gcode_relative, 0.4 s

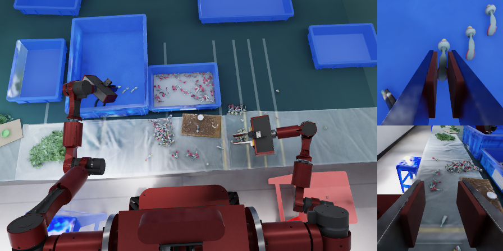R 380 -237 161, 0 94 -35, 100 1 0, 29. L 711 326 38, 42 -42 -81, -71 -71 0, 9. Camera 53 -10 1284, 34 -2 -94, -5 -100 1

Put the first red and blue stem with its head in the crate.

T2 G91 G1 X-1.9 Y0.6 Z-5.6 A0.0 B0.2 C0.0 S0.0
